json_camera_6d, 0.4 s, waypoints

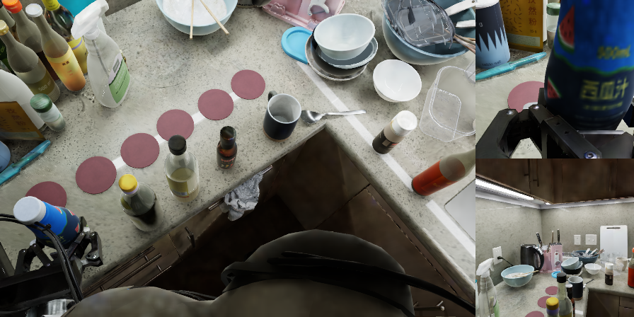R -333 128 713, -27 -69 67, 96 -22 16, 71. Camera 853, 7 -38 -92
{"arm": {"position": [-0.333, 0.128, 0.713], "rotation": [-0.036, -0.687, -0.726, 0.962, -0.221, 0.162], "gripper": 0.071}}

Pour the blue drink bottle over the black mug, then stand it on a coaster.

{"arm": {"position": [-0.338, 0.065, 0.734], "rotation": [0.072, -0.677, -0.733, 0.982, -0.079, 0.170], "gripper": 0.031}}
